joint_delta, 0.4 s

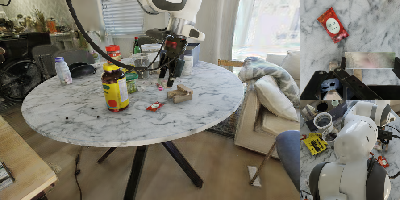R joints -22 50 -13 -73 12 106 -4, 577 -332 62, -24 17 -96, 55 83 2, 75. Camera 92 -649 280, 69 57 -45, 61 -79 -6

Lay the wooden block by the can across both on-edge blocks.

R475547494572486476467460
